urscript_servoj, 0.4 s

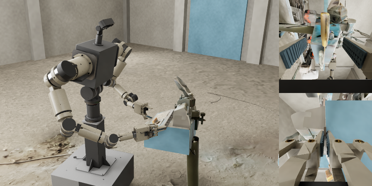R joints 137 -67 36 51 -2 34 -47, 587 -285 872, 70 71 0, 0 0 -100, 4. L joints -71 -103 112 -89 -141 27 75, 380 121 762, 87 -49 3, -1 5 100, 69. Camera 983 -1730 1634, -33 88 -34, 94 35 0
servoj([2.3898, -1.1636, 0.6355, 0.8847, -0.0343, 0.5881, -0.8253]) # right
rq_move(240) # right
servoj([-1.2338, -1.8036, 1.9481, -1.5538, -2.4677, 0.4731, 1.3032]) # left
rq_move(24) # left

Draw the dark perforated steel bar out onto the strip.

servoj([2.3949, -1.1786, 0.6333, 0.8611, -0.0292, 0.6000, -0.8339]) # right
rq_move(187) # right
servoj([-1.1850, -1.7764, 1.9523, -1.5967, -2.4758, 0.4791, 1.3001]) # left
rq_move(0) # left
